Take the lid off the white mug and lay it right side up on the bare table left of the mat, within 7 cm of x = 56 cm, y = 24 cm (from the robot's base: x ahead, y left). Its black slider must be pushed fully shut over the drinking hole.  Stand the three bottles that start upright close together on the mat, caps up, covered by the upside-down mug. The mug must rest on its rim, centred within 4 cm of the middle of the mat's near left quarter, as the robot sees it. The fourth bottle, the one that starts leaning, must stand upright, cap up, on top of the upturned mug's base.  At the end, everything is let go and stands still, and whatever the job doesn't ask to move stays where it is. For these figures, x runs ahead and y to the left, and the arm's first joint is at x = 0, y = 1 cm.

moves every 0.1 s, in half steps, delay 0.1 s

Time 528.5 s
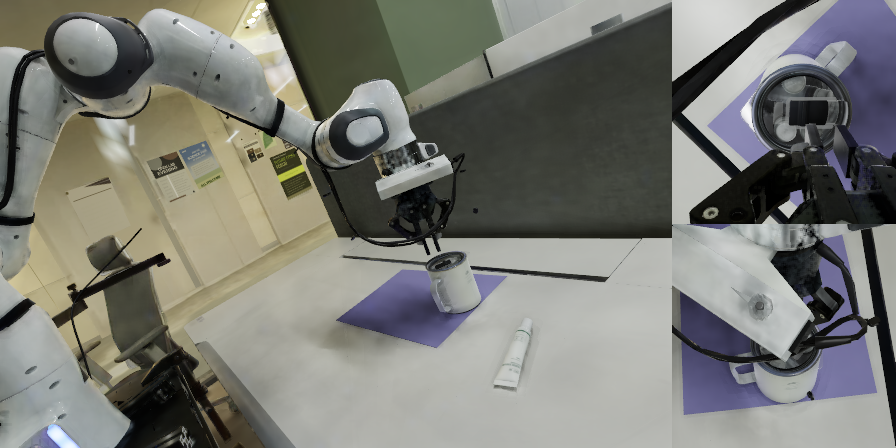C511 R526570436500600499401500511018e431444396

R506496499
hold
hold
hold
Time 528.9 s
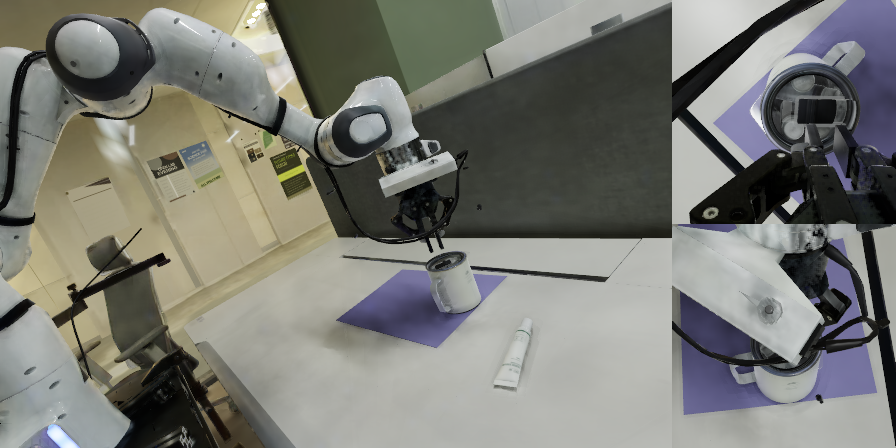C511 R528570436500600500400500510018e432445396

hold
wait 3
R505514495
R508526489
R510528490
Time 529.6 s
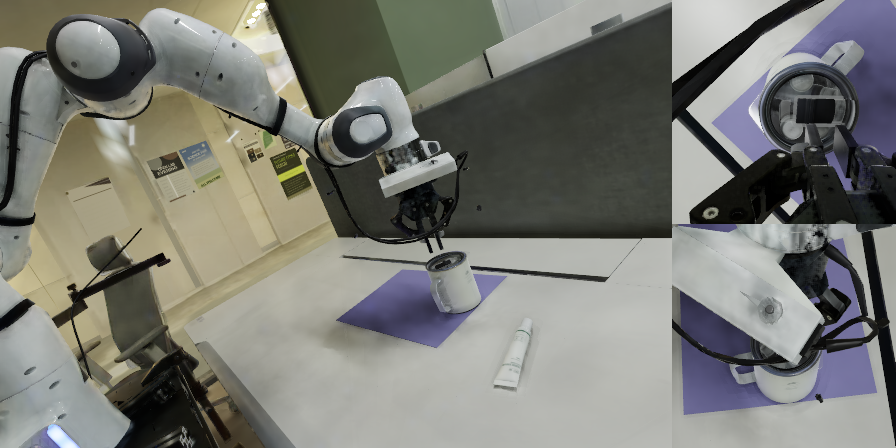C511 R527570436500600500400500510018e432445396

R512530490
R516530493
R515522497501502496500
R514520501
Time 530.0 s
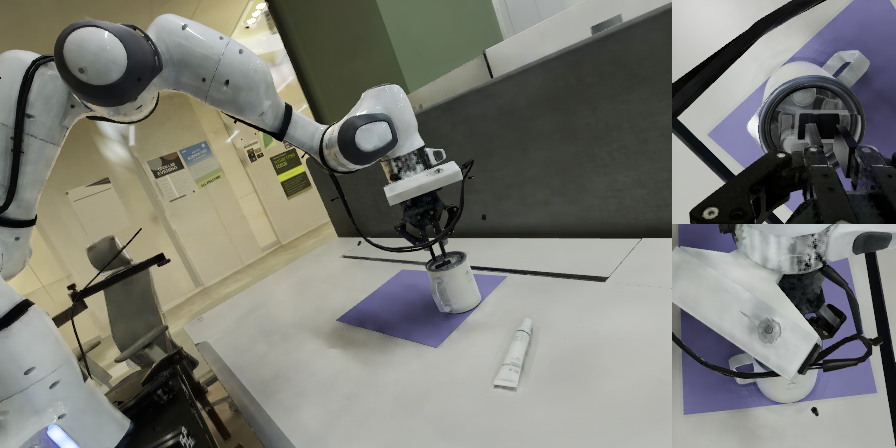C511 R528575434498600499401499510018e434448396

R514518501
R512518502
R512520502
R510520502
